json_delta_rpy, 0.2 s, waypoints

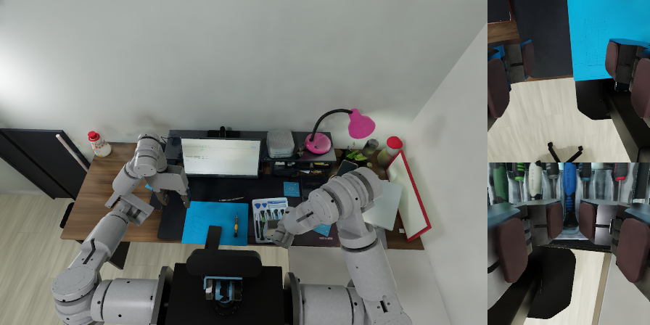R 368 -199 17, 17 2 -98, 7 -100 -1, 28. L 440 270 207, 0 0 -100, -13 -99 0, 91. Camera -104 -39 1334, 57 1 -82, 3 -100 1

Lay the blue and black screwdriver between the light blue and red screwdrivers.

{"right": {"grip": 0.28}, "left": {"position": {"x": -0.2, "y": 0.0, "z": 0.0}, "grip": 0.93}}
